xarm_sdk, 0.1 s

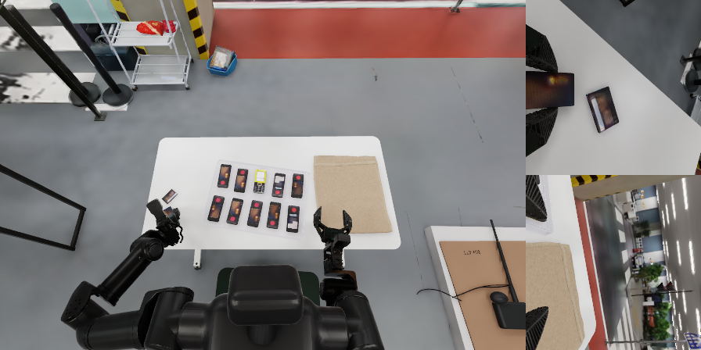R 436 -279 140, 99 -10 -12, -11 -99 -12, 95. L 409 460 38, 52 35 -78, 55 -84 -1, 43. Camera 66 -10 1243, 42 3 -91, 3 -100 -2
right.set_servo_cartesian([435.9, -279.2, 139.7, -134.5, -80.2, -51.6])
right.set_gripper_position(850)
left.set_servo_cartesian([409.1, 460.1, 38.2, -179.3, -39.1, 32.9])
left.set_gripper_position(387)

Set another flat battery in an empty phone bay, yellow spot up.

left.set_servo_cartesian([435.9, 396.1, 62.4, -180.4, -39.8, 29.9])
left.set_gripper_position(329)
